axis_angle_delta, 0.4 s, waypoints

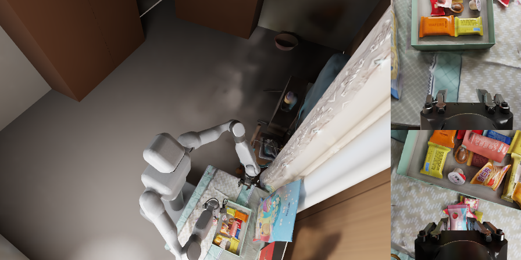R 342 9 106, 6 7 -100, 39 -92 -4, 34. L 461 301 130, 0 -20 -98, -100 -8 2, 56. Camera 367 -347 1858, -25 47 -84, 88 47 0

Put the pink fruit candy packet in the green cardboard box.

right position: 11.2 6.0 -0.4; rotation: 0.74 -0.67 -0.04 7.0; gripper: 3.2
left position: 0.0 0.0 0.0; rotation: -0.94 0.28 -0.18 0.1; gripper: 5.7
